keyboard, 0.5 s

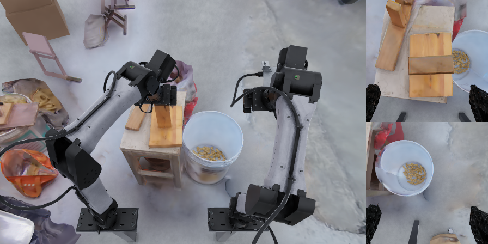R 241 539 437, 3 87 49, 100 -2 -1, 94. L -94 604 517, 0 87 50, 100 0 -1, 94. Camera 1296, -1 82 57, 100 1 0

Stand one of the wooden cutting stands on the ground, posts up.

L> d9 f1 w4
